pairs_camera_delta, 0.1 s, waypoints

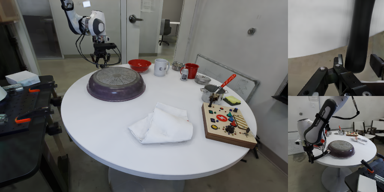R -306 -212 1019, -7 86 50, -85 20 -48, 51. Camera 368, 6 -85 -52

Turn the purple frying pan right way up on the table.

position x=+3 y=+10 z=+11 rotation rx=+1.0 ry=+1.1 rz=+0.0 grip=+1
